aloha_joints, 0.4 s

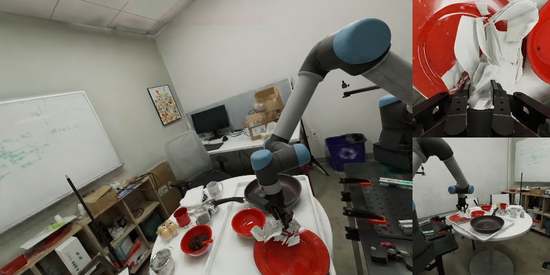R joints -182 -48 96 -138 -90 -23, 648 111 105, 0 0 -100, 35 -94 0, 27. Camera 795 666 650, 2 -98 -21, -93 6 -35
[-3.178, -0.845, 1.682, -2.408, -1.570, -0.395, 0.31]

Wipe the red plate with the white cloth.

[-3.154, -0.798, 1.675, -2.444, -1.570, -0.372, 0.00]
